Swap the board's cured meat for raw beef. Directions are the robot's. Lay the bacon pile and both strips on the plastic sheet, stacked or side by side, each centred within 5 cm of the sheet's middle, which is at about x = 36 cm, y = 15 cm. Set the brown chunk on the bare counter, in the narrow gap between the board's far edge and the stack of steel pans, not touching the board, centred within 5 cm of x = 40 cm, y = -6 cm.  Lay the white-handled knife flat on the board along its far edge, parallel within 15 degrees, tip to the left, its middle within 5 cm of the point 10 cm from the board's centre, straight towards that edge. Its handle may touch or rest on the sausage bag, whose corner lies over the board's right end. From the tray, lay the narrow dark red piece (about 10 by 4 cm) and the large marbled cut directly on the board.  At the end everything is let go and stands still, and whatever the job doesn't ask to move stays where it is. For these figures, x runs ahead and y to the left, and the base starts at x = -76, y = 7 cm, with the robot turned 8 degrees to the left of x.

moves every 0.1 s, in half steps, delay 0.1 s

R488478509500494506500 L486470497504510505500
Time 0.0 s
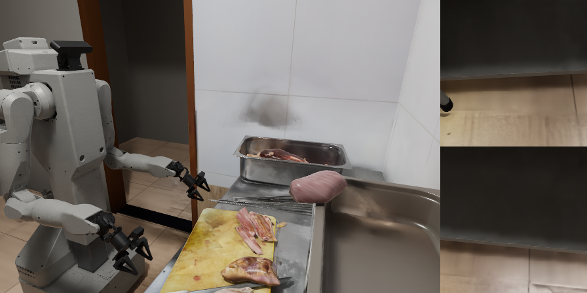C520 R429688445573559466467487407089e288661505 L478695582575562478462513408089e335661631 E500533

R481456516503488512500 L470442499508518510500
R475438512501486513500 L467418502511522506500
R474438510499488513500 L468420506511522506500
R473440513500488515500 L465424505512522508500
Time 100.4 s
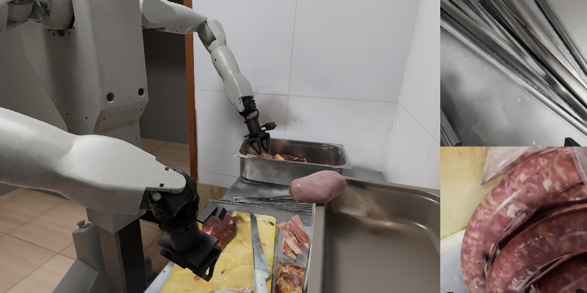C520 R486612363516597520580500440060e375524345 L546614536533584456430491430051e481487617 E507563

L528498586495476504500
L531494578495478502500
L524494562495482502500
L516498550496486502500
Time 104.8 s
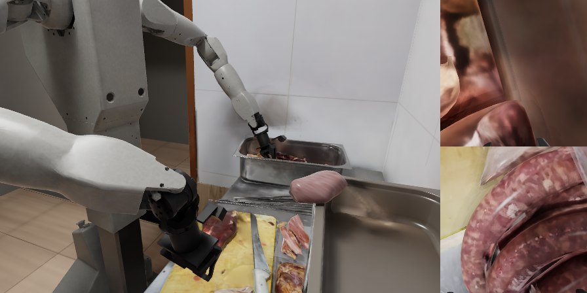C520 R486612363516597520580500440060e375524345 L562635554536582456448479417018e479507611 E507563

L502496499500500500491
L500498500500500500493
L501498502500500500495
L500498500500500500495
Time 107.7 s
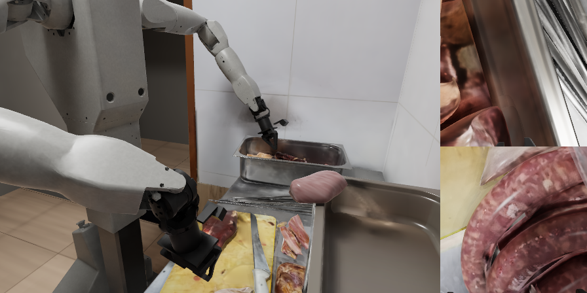C520 R486612363516597520580500440060e375524345 L562616555535582456446479418030e481488616 E507563

L514492579510510493523
L511492557506508495511
L513492551505506496500
L509492549505508496500
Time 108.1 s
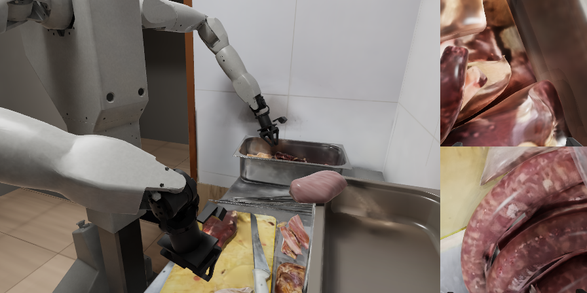C520 R486612363516597520580500440060e375524345 L565615567536583458442485420053e481485617 E507563

L506496552506508495500
L504496547505506498500
L508492536505506496500
L508492527503506497500
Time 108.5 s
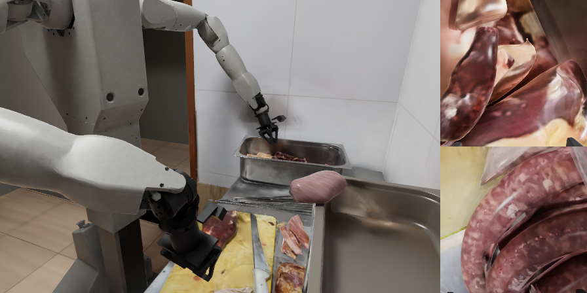C520 R486612363516597520580500440060e375524345 L565615576536584459438489422053e481484617 E507563

L505494524
L503496521504504498500
L504496518
L505494515
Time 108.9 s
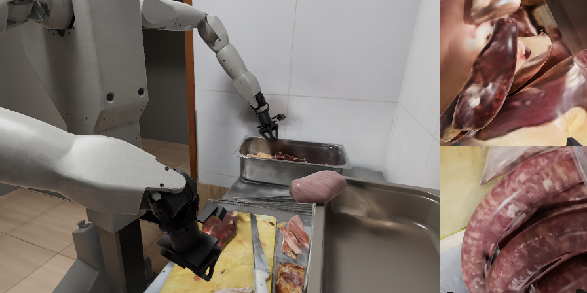C520 R486612363516597520580500440060e375524345 L566615580535584460436490424053e481483618 E507563

L506494517501504497500
L504494518
L503494512
L502496504
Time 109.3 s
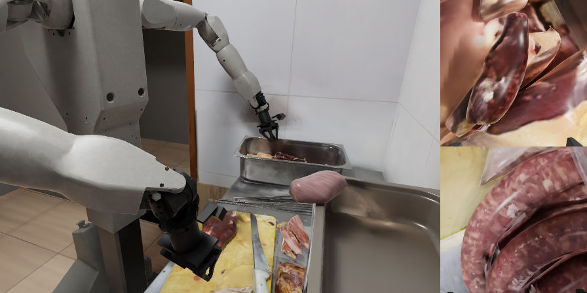C520 R486612363516597520580500440060e375524345 L566615582536584460435491424053e481483618 E507563

L503496501
L502496499
L502496499
L502496499
L502496499
L500496500
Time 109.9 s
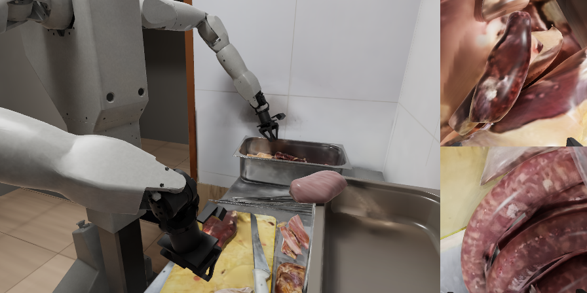C520 R486612363516597520580500440060e375524345 L566614582536584460435491425053e481485617 E507563

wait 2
L515514495500516500500
L528530489500532500500
L542546481497534499500
L529534471496518500500
L528536470496518500500
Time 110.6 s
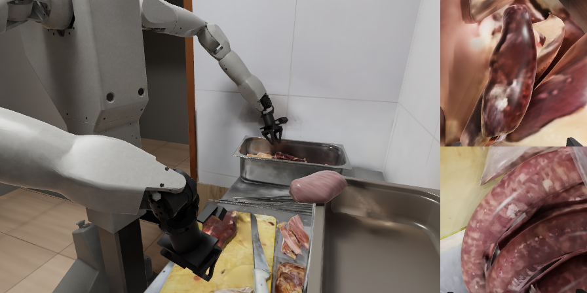C520 R486612363516597520580500440060e375524345 L571622581526585454421492440053e481496614 E507563

L518522481498516501500
L525508497
L518520472497502499500
L522544466498504501500
